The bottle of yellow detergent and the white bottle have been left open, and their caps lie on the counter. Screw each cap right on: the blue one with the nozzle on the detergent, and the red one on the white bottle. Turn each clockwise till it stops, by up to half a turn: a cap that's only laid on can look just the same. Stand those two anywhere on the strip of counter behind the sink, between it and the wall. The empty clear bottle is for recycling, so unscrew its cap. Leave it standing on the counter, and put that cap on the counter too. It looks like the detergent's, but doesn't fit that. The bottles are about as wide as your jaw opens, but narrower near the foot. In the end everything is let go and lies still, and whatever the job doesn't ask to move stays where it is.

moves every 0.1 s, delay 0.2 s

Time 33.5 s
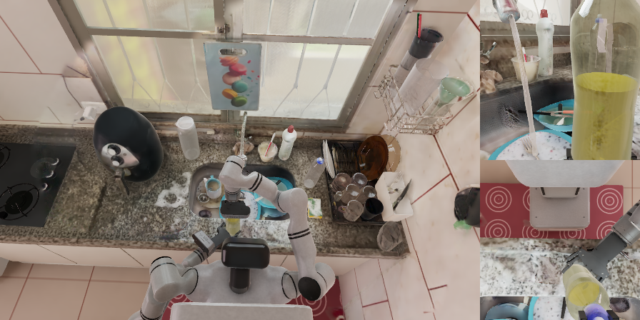C558 R495767359500600500400500503029e540705342 L496814358567530568572500430060e422776254

R500503500499549500490
R499502499500551500490
R499501499500552500490
R500500500500552500490
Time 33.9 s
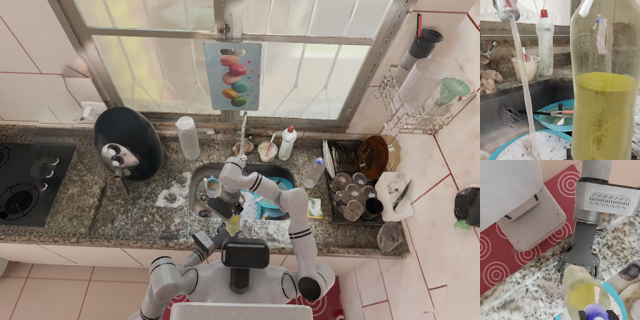C558 R495769359500600500425500566028e541704342 L496814358567530568572500430060e422776254

R500500500500552500490
R499501500500551500490
R499501500500551500490
R500501500500552500490
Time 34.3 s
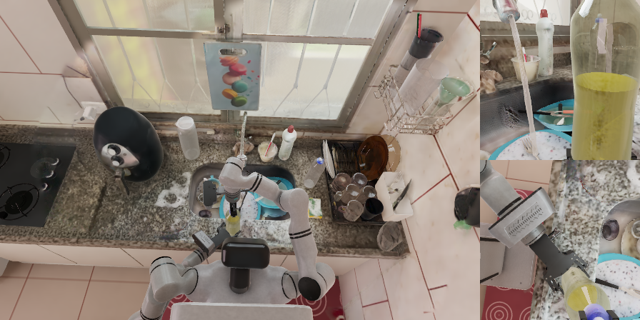C558 R495769359500600500497500600028e541703342 L496814358567530568572500430060e422776254

R500502500500552500490
R500502500500552500486
R501502499500552500493
R501501498499552499493
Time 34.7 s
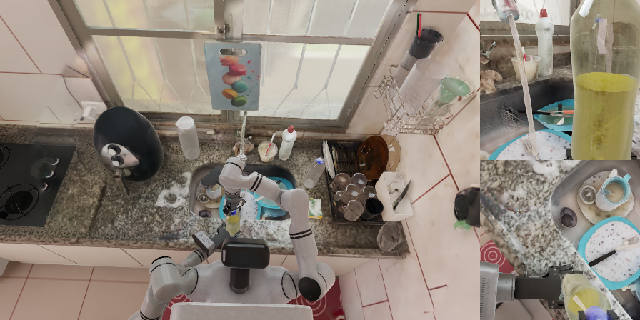C558 R494769359499600500571500570030e541703342 L496814358567530568571500430060e422776254

R500500499499550500493
R500500499500548500490
R499500499500534500490
R499499499500520500490
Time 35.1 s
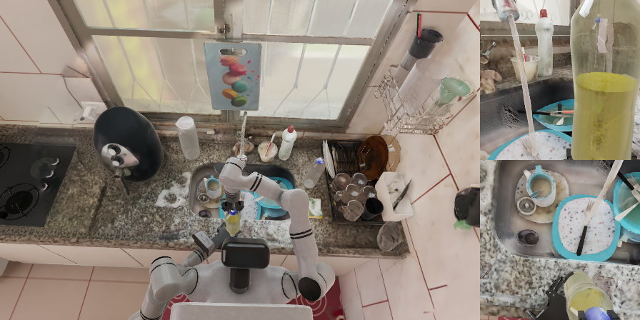C558 R495770359500600500600500498030e542702341 L496814358567530568571500430060e422776254

R499499499500510500490
hold
hold
hold
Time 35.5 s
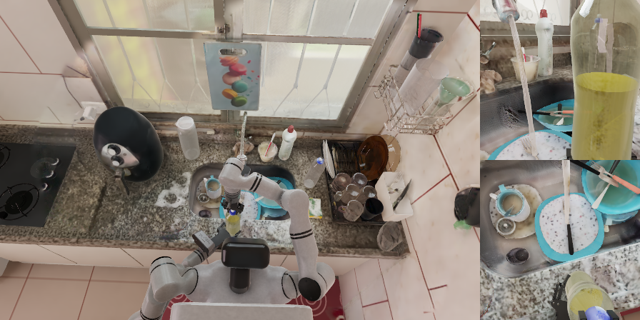C558 R495770359501600500596499471029e542701341 L496814358567530568571500430060e422776254

R499499500500500500524 L499500500500501500514
R499499500500500500524
R500500500500500500517
L501500499
